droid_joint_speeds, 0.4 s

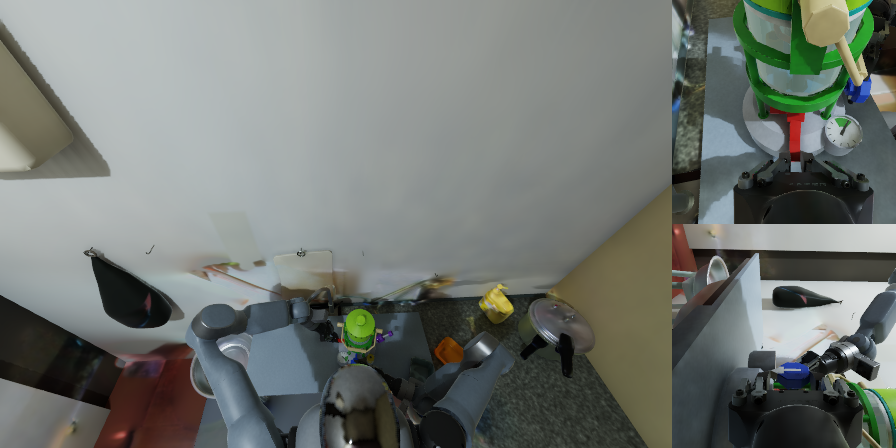R joints -171 -41 57 105 -26 -23 72, 293 -58 116, 51 86 2, -1 -2 100, 51. L joints -45 -56 106 -98 -62 7 34, 401 14 93, -12 -53 -84, -98 20 1, 14. Camera -41 38 1313, 70 -3 -72, -5 -100 -1

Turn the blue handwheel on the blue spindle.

[0.02, -0.03, -0.04, 0.00, 0.04, -0.01, 0.03, 0.38, 0.00, 0.00, 0.00, 0.00, 0.00, 0.00, 0.00, 0.90]
